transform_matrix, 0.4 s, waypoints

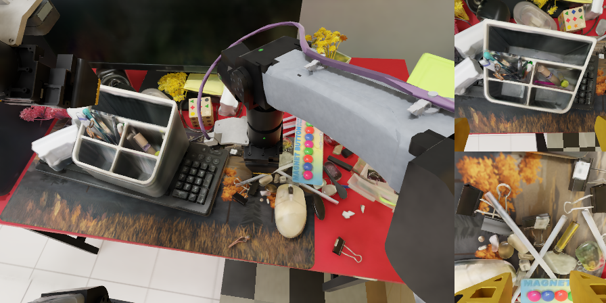R 334 10 83, 7 1 -100, 100 4 7, 39. L 279 298 302, 45 -1 -89, 0 -100 1, 93. Camera 56 -1 558, 50 15 -85, 15 -98 -8
right matrix: -0.042 0.997 0.065 0.334 0.999 0.041 0.008 0.010 0.005 0.065 -0.998 0.083; gripper: 0.039
left matrix: 0.892 -0.001 0.451 0.279 0.003 -1.000 -0.008 0.298 0.451 0.008 -0.892 0.302; gripper: 0.093

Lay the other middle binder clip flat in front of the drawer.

right matrix: -0.153 0.988 -0.013 0.336 0.988 0.153 -0.010 0.036 -0.008 -0.014 -1.000 0.063
left matrix: 0.892 -0.001 0.451 0.279 0.003 -1.000 -0.008 0.298 0.451 0.009 -0.892 0.302
